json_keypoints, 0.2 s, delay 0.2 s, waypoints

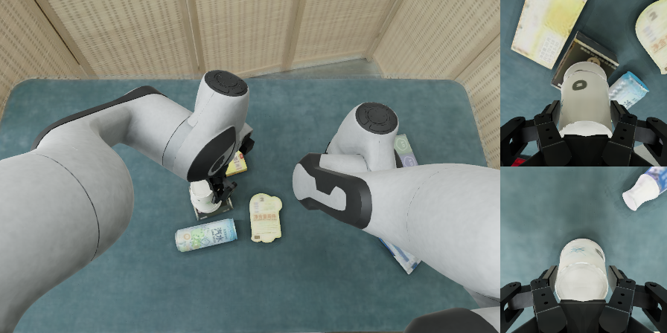R 507 -253 62, 0 0 -100, -100 -3 0, 60. L 461 54 122, -24 19 -95, -64 -77 1, 60. Camera 235 -37 870, 35 -2 -93, 0 -100 2
{"right": {"points": [506.5, -252.7, 181.8, 546.4, -251.8, 61.8, 466.8, -254.1, 61.8]}, "left": {"points": [489.6, 31.1, 236.8, 435.7, 23.1, 122.6, 486.9, 84.6, 122.2]}}

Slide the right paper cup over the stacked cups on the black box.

{"right": {"points": [511.8, -251.9, 167.8, 550.0, -252.0, 47.3, 470.1, -253.8, 48.4]}, "left": {"points": [493.2, 26.8, 218.8, 441.4, 18.4, 103.7, 492.9, 79.4, 103.8]}}
